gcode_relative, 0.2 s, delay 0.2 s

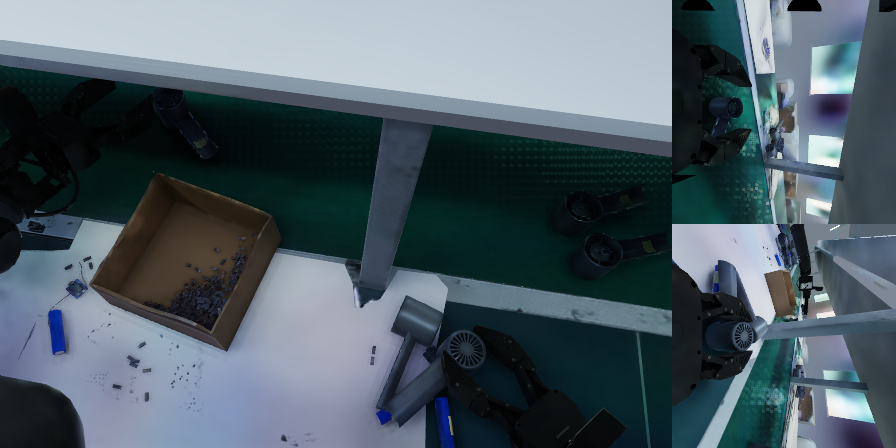R 312 -334 59, 67 70 -26, 71 -70 -8, 58. L 633 251 129, 93 -32 -18, -33 -94 0, 82. Camera 120 -183 770, 45 8 -89, 17 -99 0

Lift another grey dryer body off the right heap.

T1 G91 G1 X-3.0 Y-11.0 Z10.8 A-9.3 B0.0 C6.5 S16.7
T2 G91 G1 X0.0 Y0.0 Z0.0 A0.0 B0.0 C0.0 S82.0
